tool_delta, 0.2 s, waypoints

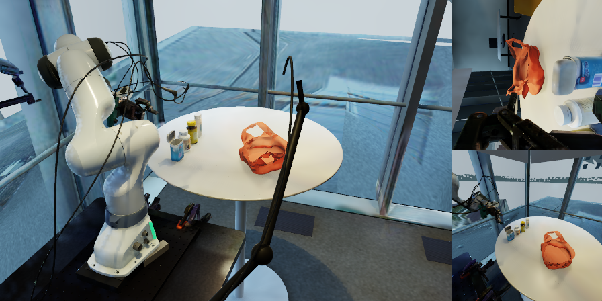R -300 623 1399, 89 31 -34, -28 95 12, 87. Camera 782, 0 48 88, 100 1 0

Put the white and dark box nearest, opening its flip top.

R500495499501500499499
